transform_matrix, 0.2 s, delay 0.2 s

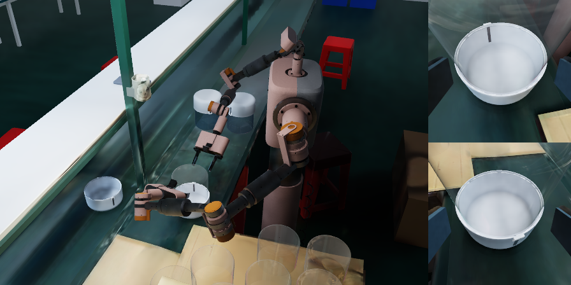R 382 92 173, 28 79 -55, 94 -33 0, 78. L 451 289 171, -27 -77 -58, -94 33 0, 78. Camera 108 1615 1360, 12 -82 -56, -99 -14 0
right matrix: 0.182 0.943 0.278 0.382 0.517 -0.332 0.789 0.092 0.837 0.001 -0.548 0.173; gripper: 0.078
left matrix: -0.193 -0.943 -0.271 0.451 -0.544 0.333 -0.770 0.289 0.817 -0.001 -0.577 0.171; gripper: 0.078

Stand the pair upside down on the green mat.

right matrix: 0.185 0.945 0.271 0.378 0.537 -0.328 0.777 0.087 0.823 0.002 -0.568 0.150
left matrix: -0.188 -0.947 -0.260 0.452 -0.556 0.321 -0.767 0.294 0.810 0.000 -0.587 0.147
